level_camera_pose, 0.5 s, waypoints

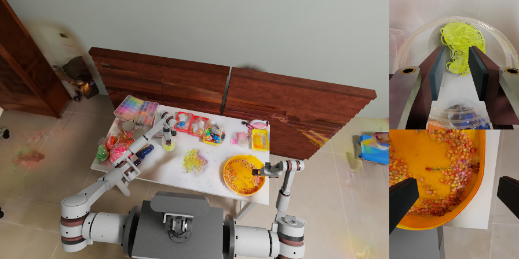R 415 1196 463, 1 97 23, 99 2 -12, 78. L -137 1276 718, 1 100 0, 10 0 -100, 25. Camera 1333, 2 84 54, 100 -3 0
R604799366501597523599502488078 L466819429501600500510500400025

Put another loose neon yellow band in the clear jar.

L466797426500600501514501401028
